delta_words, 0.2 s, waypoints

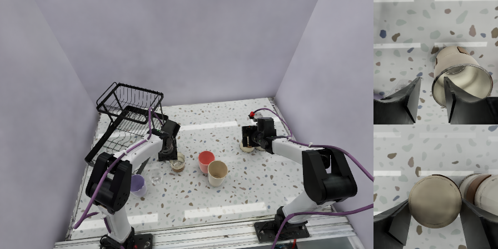R 300 799 537, -8 70 71, 99 0 11, 68. L -108 798 431, -3 94 33, 100 0 8, 34. Camera 873, -2 78 63, 100 3 0

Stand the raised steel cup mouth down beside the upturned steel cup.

R right 2 down 1 away 1 tipleft 1 close 3 L right 2 away 3 tipaway 1 close 1
